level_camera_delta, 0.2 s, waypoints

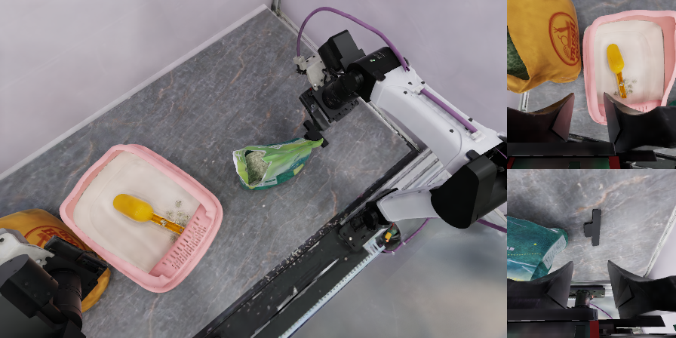R 187 658 319, -17 96 21, 78 0 62, 61. L -332 545 -37, -54 72 42, 62 1 78, 48. Camera 801, 0 96 27, 100 0 0

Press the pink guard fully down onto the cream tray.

R500500499500500500501 L490540510495494510499
